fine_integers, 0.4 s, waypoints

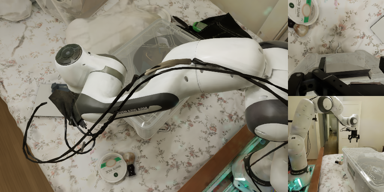R 560 363 306, 0 0 -100, 99 10 0, 87. Camera 186 427 1069, 35 -29 -89, -64 -77 -1
55967,36287,30605,21048,23281,61,8729

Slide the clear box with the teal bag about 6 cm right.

56223,36356,30534,21029,23326,65,8760
